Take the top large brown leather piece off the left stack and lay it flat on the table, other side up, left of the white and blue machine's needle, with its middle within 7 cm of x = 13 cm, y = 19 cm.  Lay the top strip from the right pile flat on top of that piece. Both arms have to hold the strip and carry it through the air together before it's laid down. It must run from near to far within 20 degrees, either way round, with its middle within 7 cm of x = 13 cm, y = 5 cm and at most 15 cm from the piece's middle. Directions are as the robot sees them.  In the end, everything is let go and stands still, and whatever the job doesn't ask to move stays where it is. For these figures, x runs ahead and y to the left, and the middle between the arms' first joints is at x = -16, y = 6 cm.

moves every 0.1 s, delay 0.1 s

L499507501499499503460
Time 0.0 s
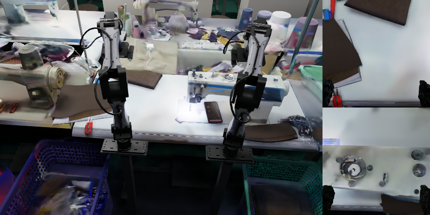C542 R591674505502588547600501493094 L451674517506588548599498490094

L499513502498498506460
L497523504496497511460
L495526506497496515465
L491531507497493519476
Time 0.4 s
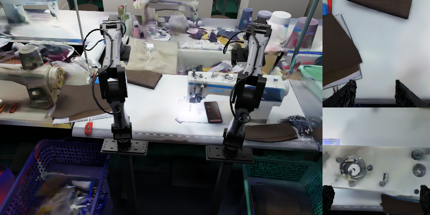C542 R591674505502588547600501493094 L453682517501591541599504488028

L488533509498492522493
L486534510499491524500
L485534512500490525500
L485524511501491520500
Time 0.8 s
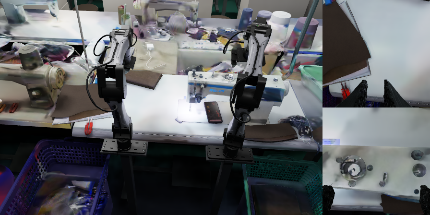C542 R591674505502588547600501493094 L452696518481592534597524489021

L485526513500491520500
L485529513500491521500
L488529510499492519500
L488532510499492520500
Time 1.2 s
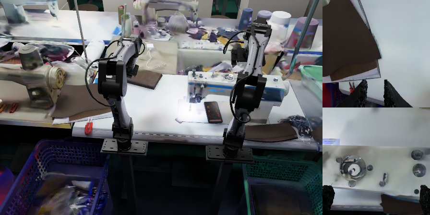C542 R591674505502588547600501493094 L450708520464589528591539491021

L487531511499492521500
L488527509500493520500
L488530509499493521500
L488530508499492523500
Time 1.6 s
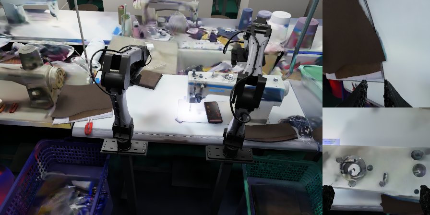C542 R591674505502588547600501493094 L449719522449583522584553492021

L489525507499493520500
L489526506498494521500
L488522505499494521500
L489519504499495520500
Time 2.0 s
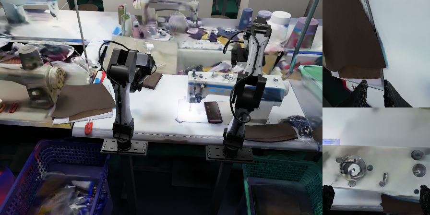C542 R591674505502588547600501493094 L448730525435575516575566494021

L490516503499496518500
L490510503500496517500
L491506503500497515500
L493504504500498514500
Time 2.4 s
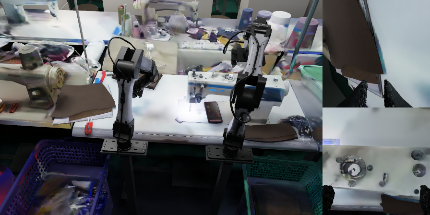C542 R591674505502588547600501493094 L446739524426567510566574493021

L495498505501499512500
L495496506501499511500
L495496505500499511500
L495498504499500511500
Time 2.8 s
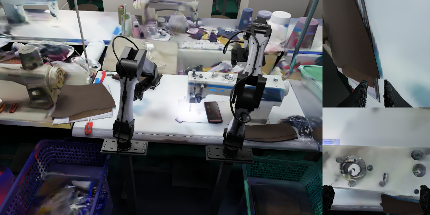C542 R591674505502588547600501493094 L446742526422562509562578496021

L495498502498500512500
L495496500497500511500
L495493501498500510500
L494490499497501509500
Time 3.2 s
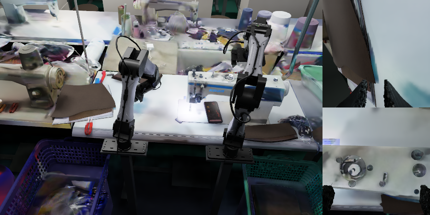C542 R591674505502588547600501493094 L446744527420560508560580497021

L494489498497501508500
L494489497496501508500
L494489497496501508500
L494489497496501508500
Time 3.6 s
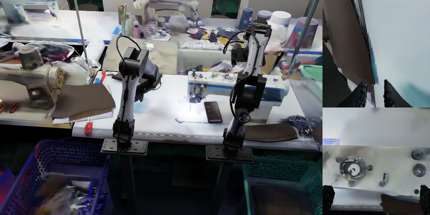C542 R591674505502588547600501493094 L445743527419558509558581497021

L495491497496501507500
L496494496496501505500
L498496496497501503500
L499498497
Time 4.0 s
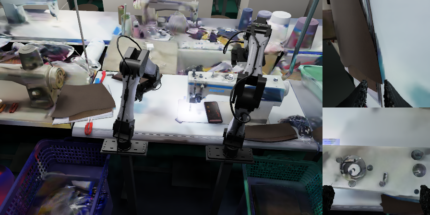C542 R591674505502588547600501493094 L444741527416554508554584495021

L500499498
hold
hold
hold
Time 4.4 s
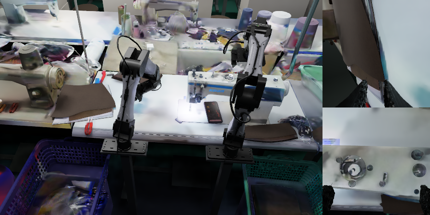C542 R591674505502588547600501493094 L444741526416554508554584494021

hold
L498502501
L495503501
L493504502
L491506503
L489507503
L488508503
L488508504
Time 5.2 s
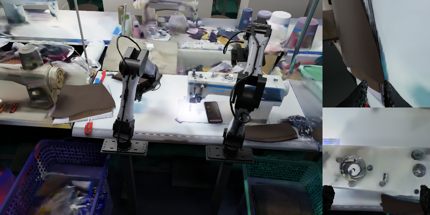C542 R591674505502588547600501493094 L442742527416554507554584493021

L489507505
L489507505
L488507504
L490507504
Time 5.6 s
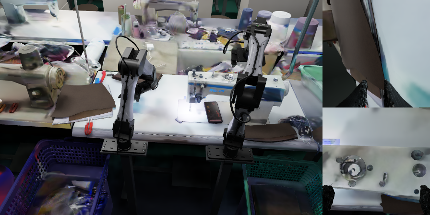C542 R591674505502588547600501493094 L440743527416554507554584493021

L490507503
L490508502
L490509500
L491507501
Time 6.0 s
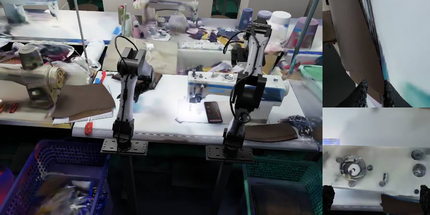C542 R591674505502588547600501493094 L438745527416554507554584493021

L493507502
L494509503
L494509502
L495511502
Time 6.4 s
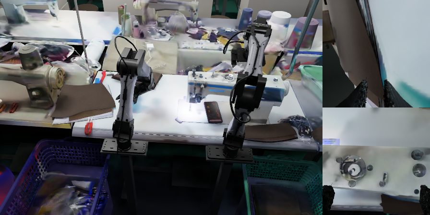C542 R591674505502588547600501493094 L437746527417555508554584493021

L495512501
L495515500
L495516500
L495516500
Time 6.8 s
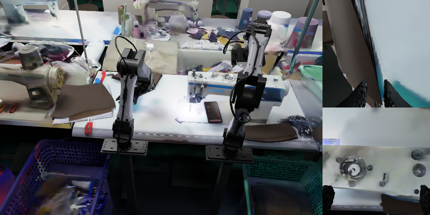C542 R591674505502588547600501493094 L437749528416554508554584493021

L495515501
L496515500
L496518500
L500500500500500500500
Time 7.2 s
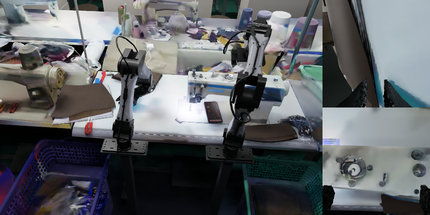C542 R591674505502588547600501493094 L436749528415552509552585493021

L500500500500500500500
hold
hold
hold
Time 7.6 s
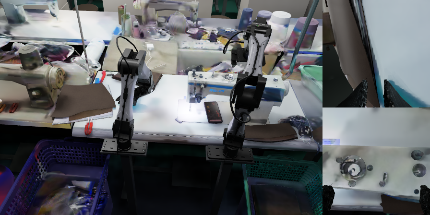C542 R591674505502588547600501493094 L436749528415551509551586493021

L490501497
L481501495
L481501495
L484501497
L493501502503500497500
L499501503503501496500
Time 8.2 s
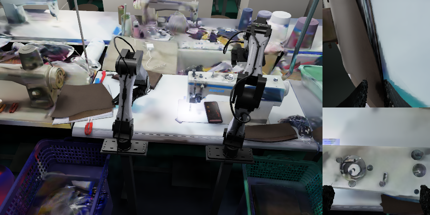C542 R591674505502588547600501493094 L431749526413549507549587491020

L500501503504500496500
L500501503504500496500
L500500503504500496480
L500499503504500496480
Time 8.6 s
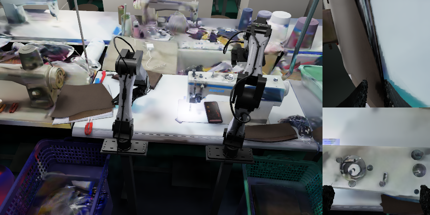C542 R591674505502588547600501493094 L431749526413549508549587491008

L500489503504500497493
L501483502501500496494
L499465501500501497495
L497449500498501497495
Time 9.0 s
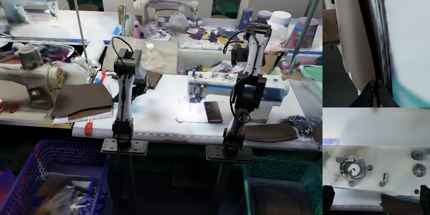C542 R591674505502588547600501493094 L430744527414550510549587496006

L493436501497501497495
L490429502496501497496
L484430501495501498497
L480431498493501499498
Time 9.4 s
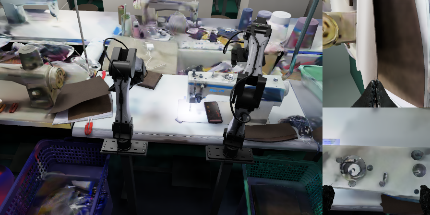C542 R591674505502588547600501493094 L426723529415551511551586500003

L481439497493502499498
L484445497493502499499
L503457495493503499500
L519465495495502500500
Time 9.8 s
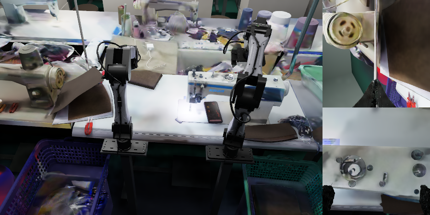C542 R591674505502588547600501493094 L421706529415552510552586497001

L519478494496501500500
L514488495
L504496495
L501498497
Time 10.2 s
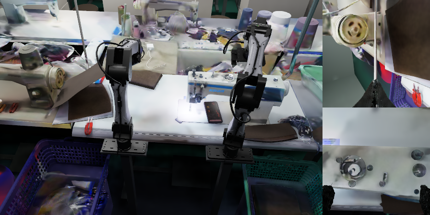C542 R591674505502588547600501493094 L425701528415552510551585493001

L502498500
L502498501
L501498502
L501499502
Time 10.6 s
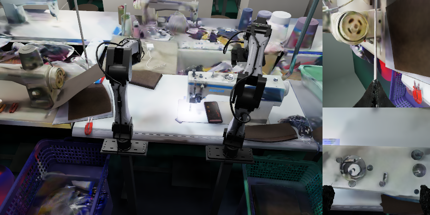C542 R591674505502588547600501493094 L425700527415552509552585494001

L501501502
L501501501
L500501501
hold
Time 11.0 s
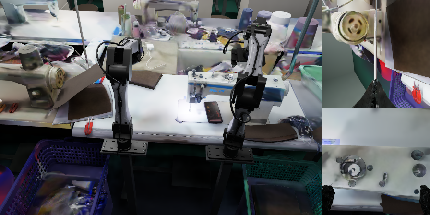C542 R591674505502588547600501493094 L425700527415552508552585494001

hold
L502490501504502494500
L504481502508504487500
L508466502512505482500
L510451501516506478500
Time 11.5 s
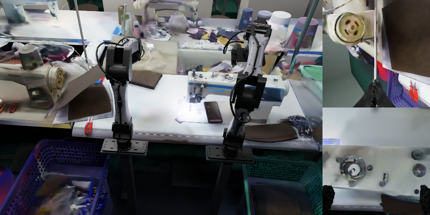C542 R591674505502588547600501493094 L427696529422561513561579497001

L512443500518506477500
L514445496515507477500
L518452493512508477500
L521458492511509477500
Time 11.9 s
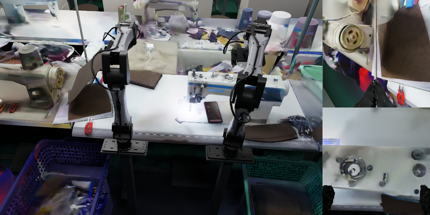C542 R591674505502588547600501493094 L431680530435571528575566508001

L524463491511509476500
L526464489512508475500
L529467488513508475500
L531469487513508475500
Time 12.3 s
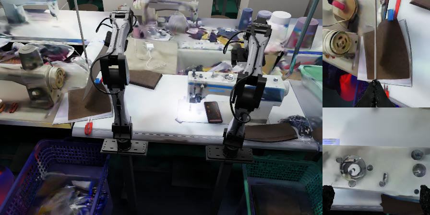C542 R591674505502588547600501493094 L438668528456581539589544508001

L534474484514507474500
L536476484515506473500
L538480481514505471500
L541480481514504470500
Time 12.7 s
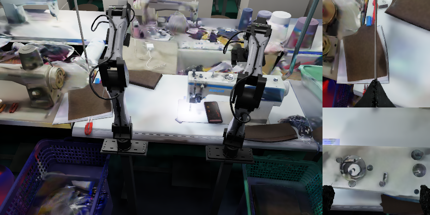C542 R591674505502588547600501493094 L448663523478585548597521507001

L543484478512504469500
L545488476510504469500
L546496472506504469500
L546501470503504469500
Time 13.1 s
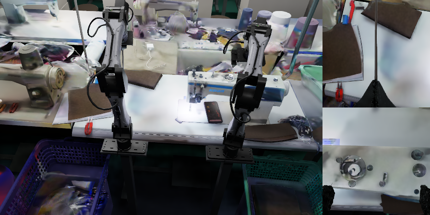C542 R591674505502588547600501493094 L456661515497585553600498508001

L538500480503505476500
L536502479502505476500
L536505477501505475500
L531504481502505479500
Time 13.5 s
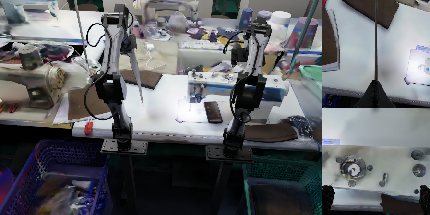C542 R591674505502588547600501493094 L466665505517586548597476509001

L530504480503505477500
L529508478502505475500
L525507485503505478500
L522509488504504478500
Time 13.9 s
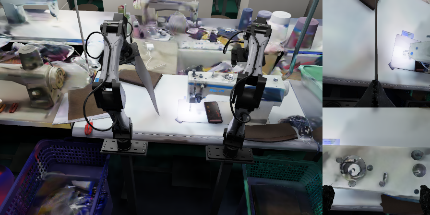C542 R591674505502588547600501493094 L471671496532585542591460511001

L521514490505505476500
L519515492505505479500
L515517495506506479500
L513520500508508480500
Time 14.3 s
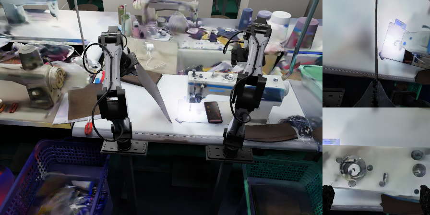C542 R591674505502588547600501493094 L472680490545581537582446519001

L508528500507508479500
L511516503510509484500
L506514506512509485500
L502518507512508486500
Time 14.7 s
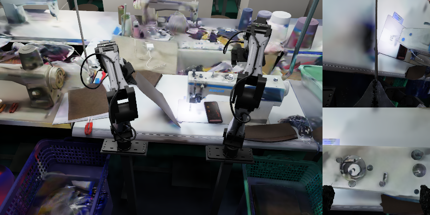C542 R591674505502588547600501493094 L471688489555576534574437522001

L495528507510506484500
L498521507510507488500
L494523506510508490500
L488526505509507493500
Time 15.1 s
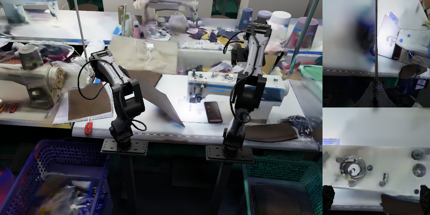C542 R591674505502588547600501493094 L468696491564568536565428522001

L482534503506505492500
L486528502507506496500
L486532499506505498500
L484537496505505500500
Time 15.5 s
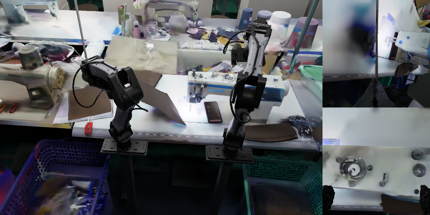C542 R591674505502588547600501493094 L462704492571560537557420520001

L480545495503504500500
L479551496503504502514
L479554495503504505505
L481550495505504505500
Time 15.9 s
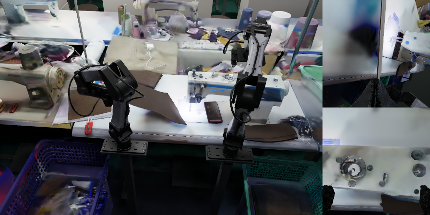C542 R591674505502588547600501493094 L456716490573559534554419524008

L484545499507504504500
L486546500507504504500
L489542500507503504500
L490544502505503505500
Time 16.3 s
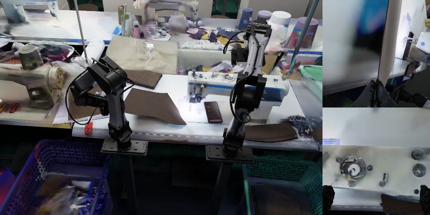C542 R591674505502588547600501493094 L451729490575557534553418521005

L492544503504503505500
L494538503504503505509
L496534505503504505514
L498528507502505505500
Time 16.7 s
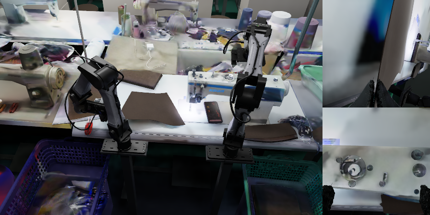C542 R591674505502588547600501493094 L448739492574559533555419520011

L502524508501504502496
L503517508501503500489
L503511510501502500500
L502506511501502499500
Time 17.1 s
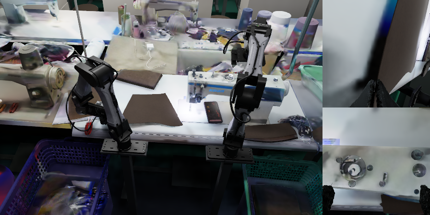C542 R591674505502588547600501493094 L448746493574561527558421519006

L503504512501502499500
L504503511500501498500
L505503510499501497500
L506503509499502497500
